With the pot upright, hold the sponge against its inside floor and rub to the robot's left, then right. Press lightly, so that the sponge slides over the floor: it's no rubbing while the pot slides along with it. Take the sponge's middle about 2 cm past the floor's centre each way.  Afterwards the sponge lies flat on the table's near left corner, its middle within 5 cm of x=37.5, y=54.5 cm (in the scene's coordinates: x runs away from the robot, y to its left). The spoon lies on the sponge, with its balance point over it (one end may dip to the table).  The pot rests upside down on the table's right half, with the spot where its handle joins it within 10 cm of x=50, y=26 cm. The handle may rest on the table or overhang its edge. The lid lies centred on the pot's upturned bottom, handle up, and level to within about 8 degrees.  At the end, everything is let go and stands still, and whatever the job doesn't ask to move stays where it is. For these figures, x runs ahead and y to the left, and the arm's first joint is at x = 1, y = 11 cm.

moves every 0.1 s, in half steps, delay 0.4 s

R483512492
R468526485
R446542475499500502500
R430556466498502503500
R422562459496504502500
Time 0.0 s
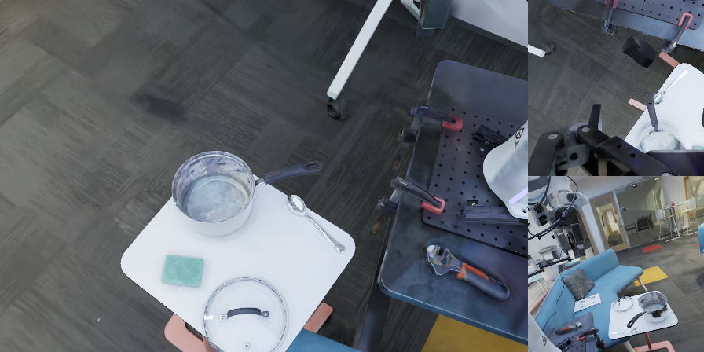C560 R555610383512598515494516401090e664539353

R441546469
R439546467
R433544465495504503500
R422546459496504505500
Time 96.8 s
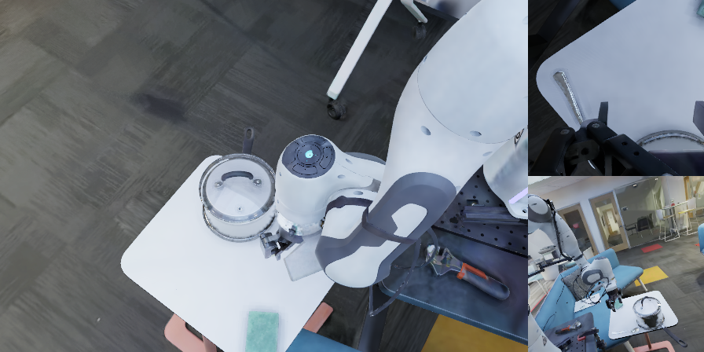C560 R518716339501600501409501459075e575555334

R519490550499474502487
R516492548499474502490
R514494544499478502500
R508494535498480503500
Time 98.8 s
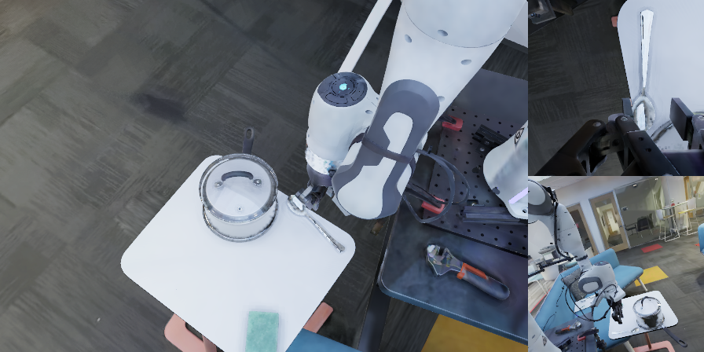C560 R530715364501600500428501431041e573550354

hold
hold
hold
hold
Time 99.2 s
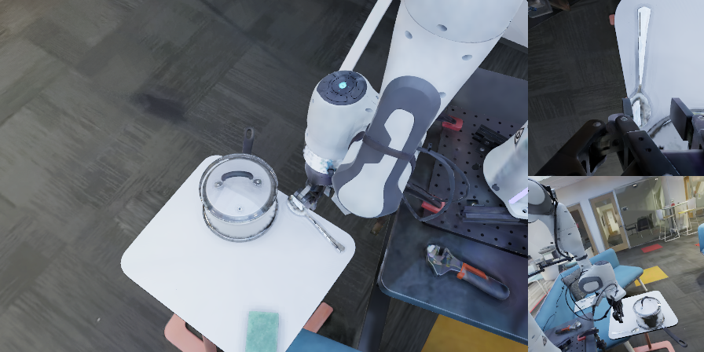C560 R529715364500600500429500430041e573549355

hold
hold
hold
R500518500501502498500
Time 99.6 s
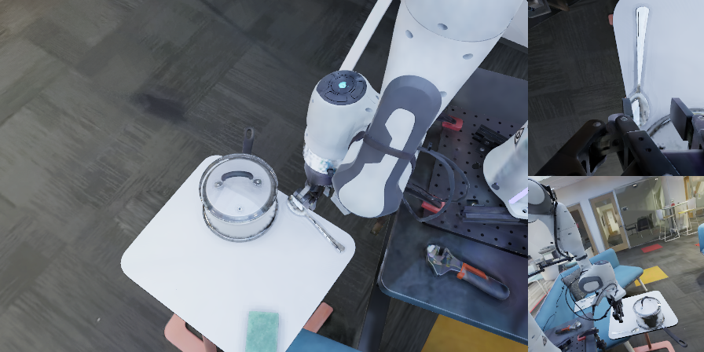C560 R529715363500600500428500430041e573549355

R500534497
R500564497501504498500
R498588499
R498586503500506500500
R498590506501506498500
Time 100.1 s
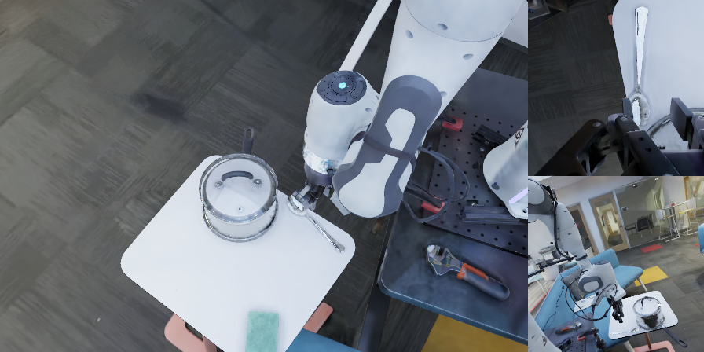C560 R529715363500600500428500431041e571550355

R495582506
R493572505
R493564502
R495558503
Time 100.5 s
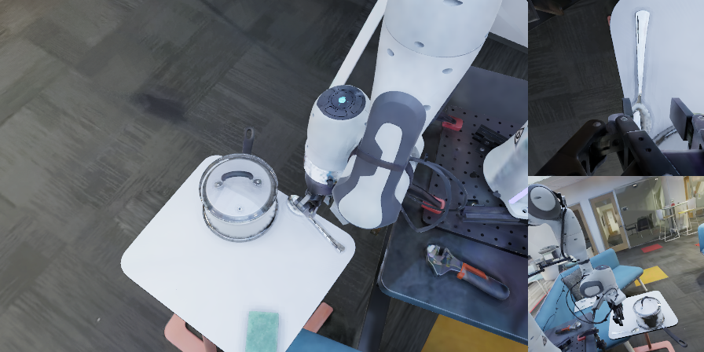C560 R530723362500600500427500432041e566556357

R496550505
R498544506
R498540506
R498538506
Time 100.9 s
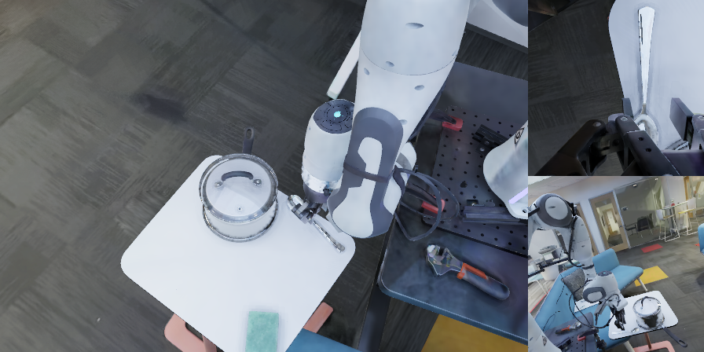C560 R529731362501600500426501433041e560563359

R498538506
R499538507
R499532507
R499528507
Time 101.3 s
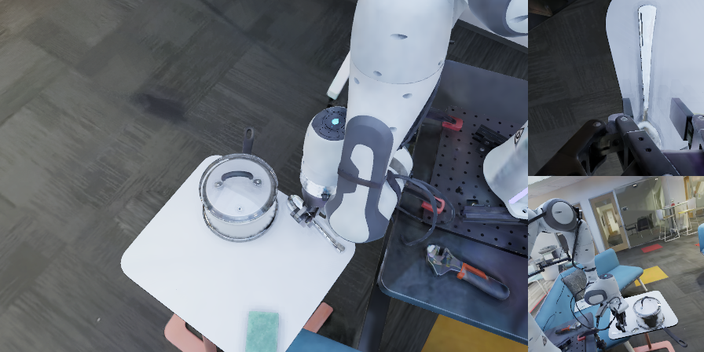C560 R529734362501600500425501433041e557567360

R501522506
R501520506
R501518506
R502518507
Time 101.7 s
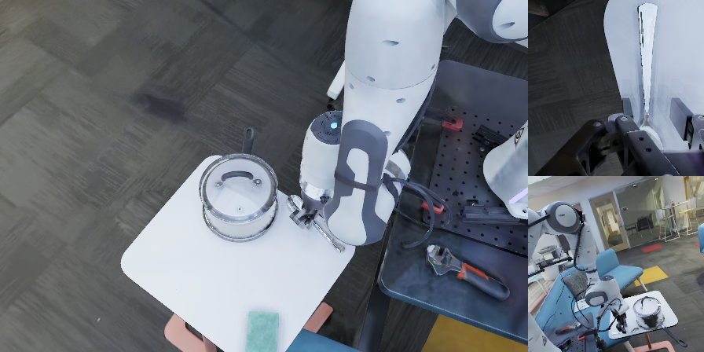C560 R529737362501600500425501434041e556569360

R502516507
R501512506
R500508503
hold
hold
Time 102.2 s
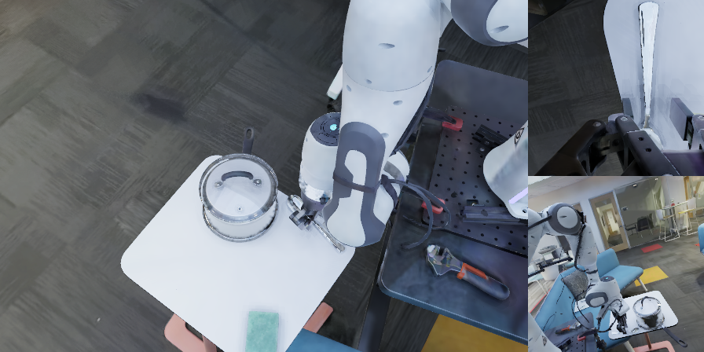C560 R529738362501600500425501433041e555570360

R500496500
R500496500
R500496500
R500496500
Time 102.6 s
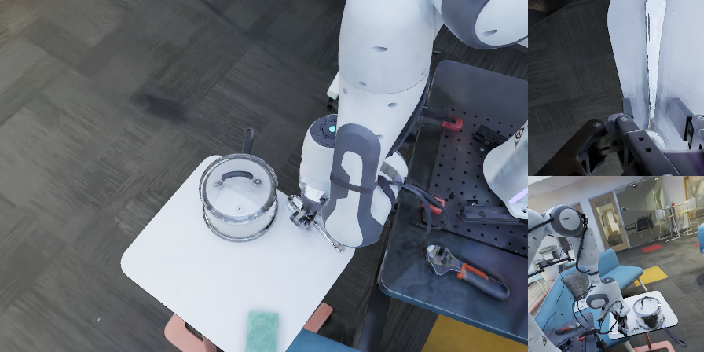C560 R529740363501600500426501433041e554572361

R500496500
R500496500
R500496500
R500496500
R500496500
R500496500
R500496500
R500496500
R500496500
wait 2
R503498500
R506498499
R506500499
R506500499498500499460
R506500499498500499460
R506500499498500499463
R504500498498500499473
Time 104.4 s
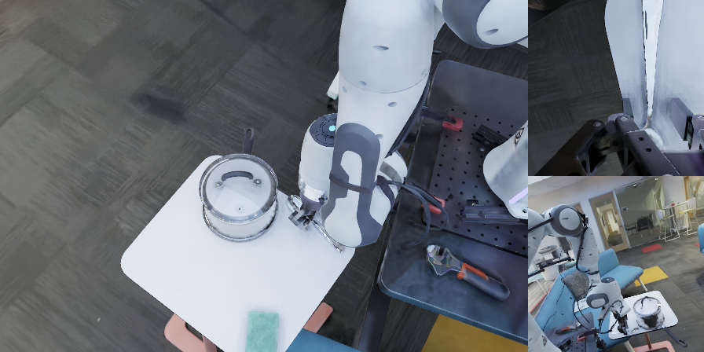C560 R529739363500600501426501433041e554571361

R503498500500500500482
R501498498500500500492
R501498498500500500494
R500498500500500500495
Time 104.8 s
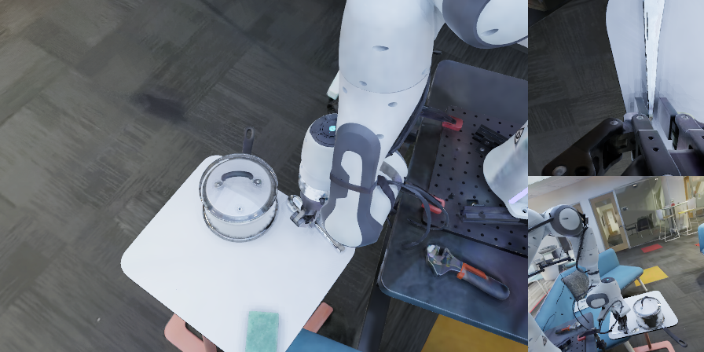C560 R529739363501600501426501433009e554571361

R498498499500500500495
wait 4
R500480500500506500495
R500458500500510500495
R494418485500520500495
R487384472500530500495
R476394446502536501495
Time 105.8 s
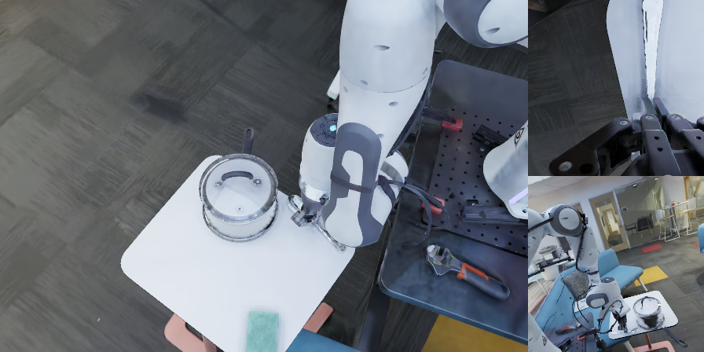C560 R529739363501600500426501433006e555569360

R469414422502538501495
R470442412502538501495
R478472437503530500495
R470490444503528500495
